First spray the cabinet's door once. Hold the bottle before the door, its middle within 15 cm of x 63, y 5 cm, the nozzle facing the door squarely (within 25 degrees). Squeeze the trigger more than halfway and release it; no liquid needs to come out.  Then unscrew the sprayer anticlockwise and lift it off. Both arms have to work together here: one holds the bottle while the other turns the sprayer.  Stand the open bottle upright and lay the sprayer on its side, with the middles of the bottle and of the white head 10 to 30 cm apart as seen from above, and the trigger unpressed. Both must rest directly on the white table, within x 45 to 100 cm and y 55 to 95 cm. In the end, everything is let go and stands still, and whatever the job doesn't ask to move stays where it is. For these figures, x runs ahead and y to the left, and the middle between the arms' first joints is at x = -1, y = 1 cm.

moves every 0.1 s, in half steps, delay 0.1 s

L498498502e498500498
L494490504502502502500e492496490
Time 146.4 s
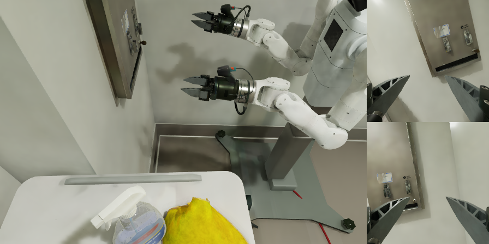C551 R511626492402484511508516598079e646685497 L501635398401495511509535593079e641683386

L486482508502504504500e483492480
L478474511504504506500e475486471
L472468513504504506500e467482461
L468464509504502506500e461474453
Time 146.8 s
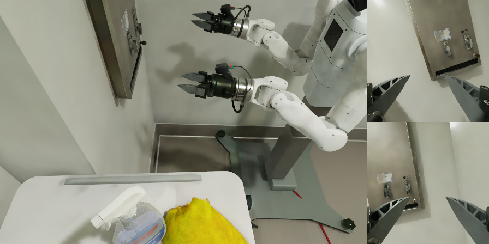C551 R511626492402484511508516598079e646685497 L498631400401492513510532594079e637681382

L462462501506502504500e456468447
L458466493506500502500e454460443
L455468475508496500500e454454439
L453472459508494498500e458446435
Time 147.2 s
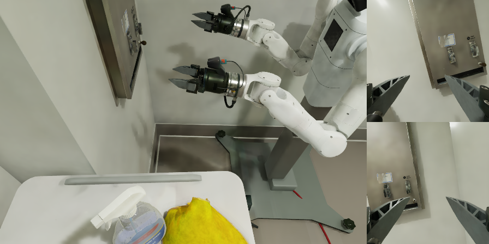C551 R511626492402484511508516598079e646685497 L491625399401490513510526596079e629675372

L452476437506488496500e462440433
L453480413506482494500e466434435
L457484393508478492500e472430437
L462486369510472492500e480426437
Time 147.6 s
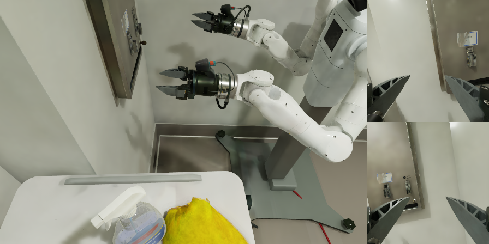C551 R511626492402484511508516598079e646685497 L482621385400493503502519598079e622663359

L473488347510468490500e488424440
L487488330510464490500e496424444
L503486318510460490500e502426448
L519488317512460490500e509430454
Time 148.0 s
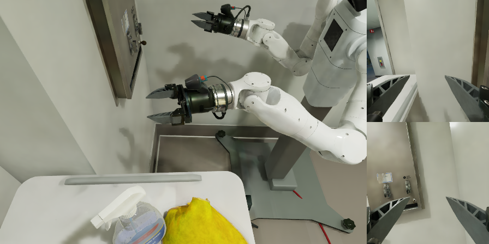C551 R511626492402484511508516598079e646685497 L478620354402502480480511597079e621648347

L533486319512460492500e515436460
L543486327512460492500e517444465
L551490342512464494500e517450471
L554490364510468494500e519458475
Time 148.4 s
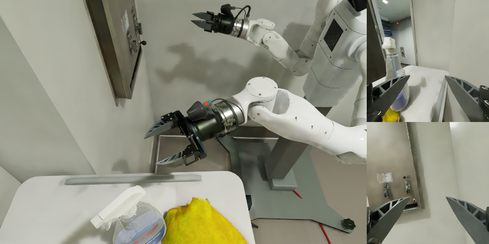C551 R511626492402484511508516598079e646685497 L484618319412512455455504589079e623637339

L551494388508474496500e517466481
L538496421506480498500e514476488
L525498451504488498500e508486494
L509498482e502494498
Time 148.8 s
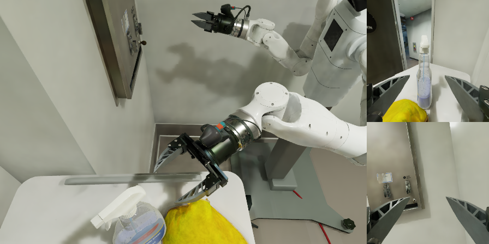C551 R511626492402484511508516598079e646685497 L493618299421517441441500580079e626631336

L504498494
L502498496
L502498496
L502498496
hold
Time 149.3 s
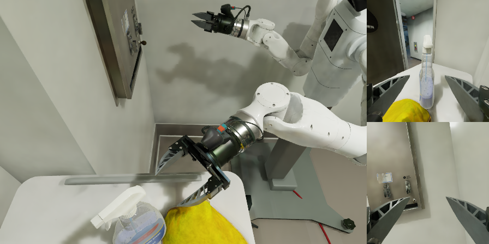C551 R511626492402484511508516598079e646685497 L494618298421518441440500580079e626630336

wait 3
L488502490
L473504479
L455512467
L445514458
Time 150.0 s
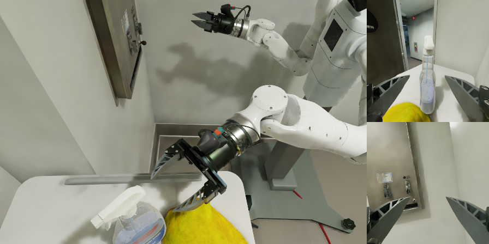C551 R511626492402484511508516598079e646685497 L490617295421517441440500580079e623630337

L447514458502498500490
L451512461502498500490
L459510469500500500489
L467508473500500500494
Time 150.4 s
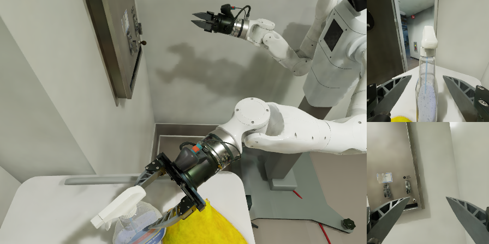C551 R511626492402484511508516598079e646685497 L480620287421518441440500580069e614629343

L477504483500500500494
L482502491
L490500496500500502460
L496502500500500500460
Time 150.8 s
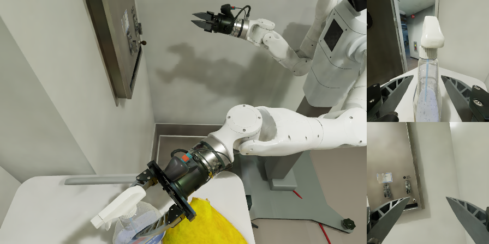C551 R511626492402484511508516598079e646685497 L476621283422518441440500580056e610626346

L498502504498500500460
L498502504498500500461
L498502504500500500461
L496502504500500500461
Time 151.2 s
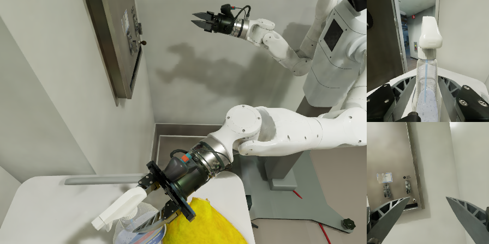C551 R511626492402484511508516598079e646685497 L476621283422517440439499579040e609626346

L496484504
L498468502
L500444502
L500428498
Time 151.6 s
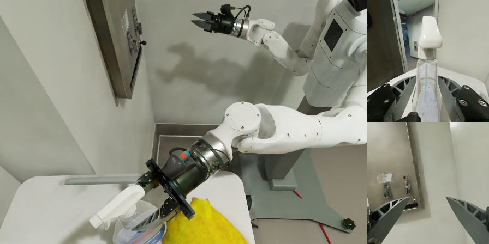C551 R511626492402484511508516598079e646685497 L476619283422519440439500579040e608625347

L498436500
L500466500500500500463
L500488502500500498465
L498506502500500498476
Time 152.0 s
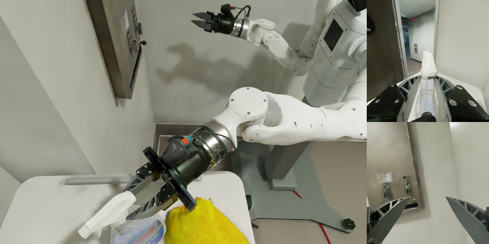C551 R511626492402484511508516598079e646685497 L476607283422517440439499579015e607621348

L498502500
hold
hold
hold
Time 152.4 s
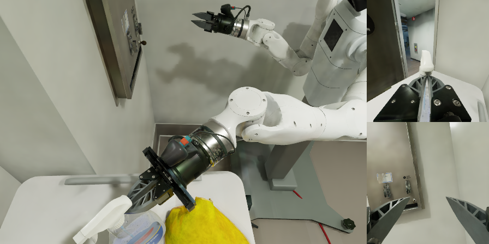C551 R511626492402484511508516598079e646685497 L476608283422517440439500579000e607621348

L504502502
L508502506
L514500510
L518500513
L520500515
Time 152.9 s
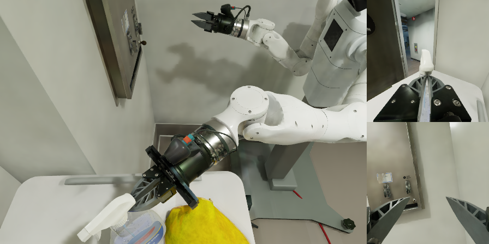C551 R511626492402484511508516598079e646685497 L478608285422517440439500579000e608622346

L518500515
L518502515500502500524
L520506515500502500524
L522516513500500500540
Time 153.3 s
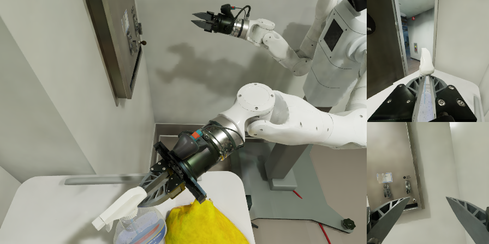C551 R511626492402484511508516598079e646685497 L481609288422517440440500580014e613625343

L520524515500500500530
L514530516500500500540
L512532512500500500531
L510528508500500502518
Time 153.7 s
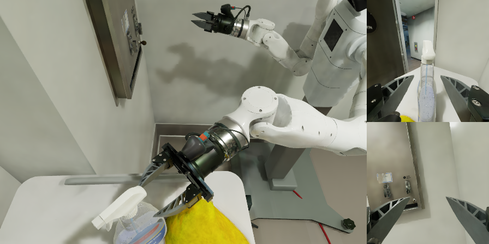C551 R511626492402484511508516598079e646685497 L485615290422518440439500579067e617628341

L508520504500500502505
L504512502
L502504502
hold
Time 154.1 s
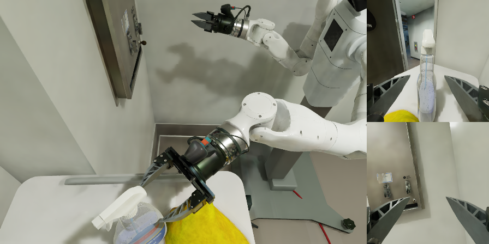C551 R511626492402484511508516598079e646685497 L486620291422518440439500580078e619630340

L502494500
L502492500
L502492500
L500494500
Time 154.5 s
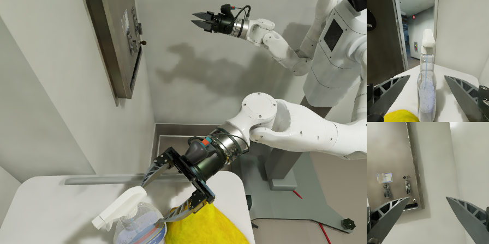C551 R511626492402484511508516598079e646685497 L486619291422518440439500580078e619630340

hold
hold
L490500490
L477502483500498500500
L465508471500496498488
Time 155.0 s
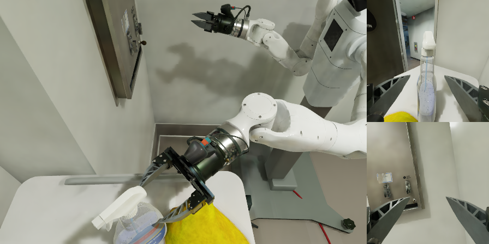C551 R511626492402484511508516598079e646685497 L485619290422517440439499579078e618630341

L455510467500496498488
L463508467500498500487
L471508473500500500493
L481506479500498498494
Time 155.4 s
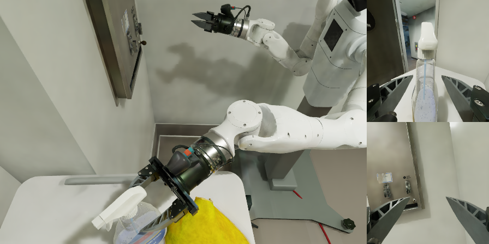C551 R511626492402484511508516598079e646685497 L477620284422517439438500579063e610627346

L486506486
L492502496500500500460
L498502498500500500460
L498502500500500500460
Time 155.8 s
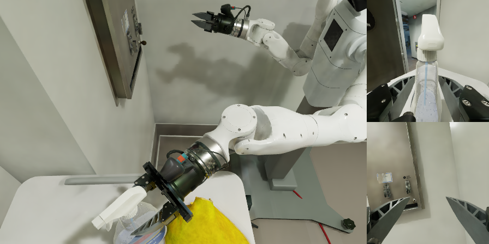C551 R511626492402484511508516598079e646685497 L475620282423517439438500578043e607625348

L498502500500500500461
L500504500500500500461
L500504502500500498461
hold
hold
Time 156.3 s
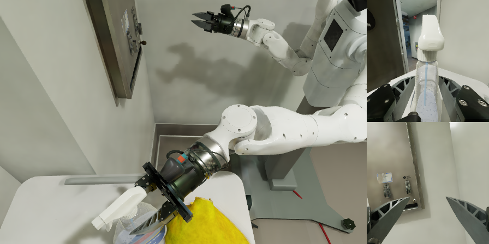C551 R511626492402484511508516598079e646685497 L475620282423517439438500578040e607625348

hold
hold
L500492500
L500480500
L500462500
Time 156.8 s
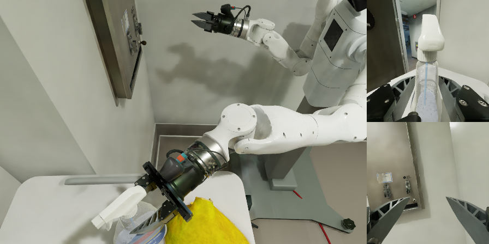C551 R511626492402484511508516598079e646685497 L475620282423518439438500578040e606624349

L498442498
L498436500
L500442500
L500456498
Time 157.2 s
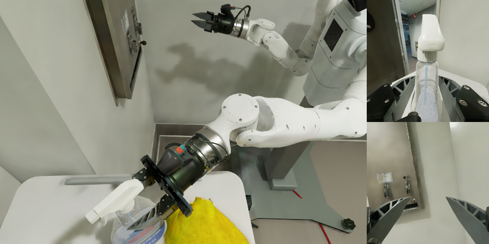C551 R511626492402484511508516598079e646685497 L475613282423519439438501578040e605621350

L500464498
L500478500
L500484500
L500488500
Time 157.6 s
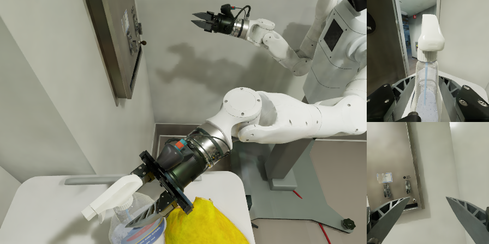C551 R511626492402484511508516598079e646685497 L475610282423519438437501578040e604619350

L500488500
L500488500
L498488500
L498488500
L500490500
hold
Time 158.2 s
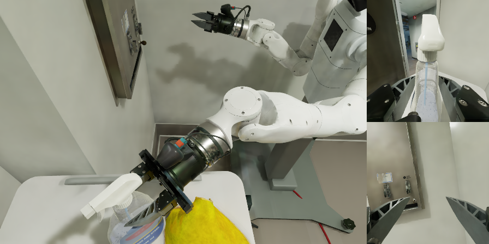C551 R511626492402484511508516598079e646685497 L475608282423518439438500578040e604619350

hold
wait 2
R500498490502494500500 L499496524500504502490
R497498478502488498500 L495492550500508502490
R497494466504478498500 L489490594500514500490
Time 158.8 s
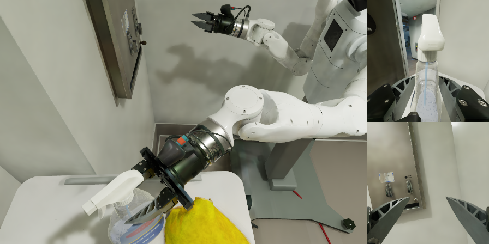C551 R511626490401485507505515599079e646685498 L475607284422517439438500579040e605620349

R497488456506472500500 L488486620500518500490
R497488456508472500500 L486484634500520500490
R497490454508470498500 L490484630498520500490
R495488454508470498500 L498490630498522502490
